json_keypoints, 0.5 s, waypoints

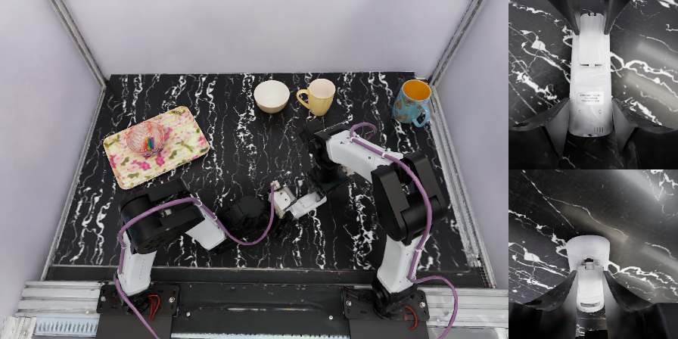R 287 -157 41, 6 -15 -99, -85 -52 3, 26. L 240 -79 19, 49 -80 -35, -85 -53 0, 46. Camera -160 -26 952, 50 5 -87, 3 -100 -4
{"right": {"points": [280.1, -138.7, 159.8, 306.6, -144.8, 40.7, 267.0, -169.1, 42.2]}, "left": {"points": [180.5, 16.1, 60.3, 211.6, -97.0, 18.5, 268.1, -62.0, 18.5]}}

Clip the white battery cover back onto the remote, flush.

{"right": {"points": [281.1, -138.0, 159.6, 302.8, -146.7, 40.5, 272.5, -165.4, 41.7]}, "left": {"points": [179.5, 16.3, 60.8, 216.8, -91.8, 16.8, 259.1, -65.8, 16.7]}}
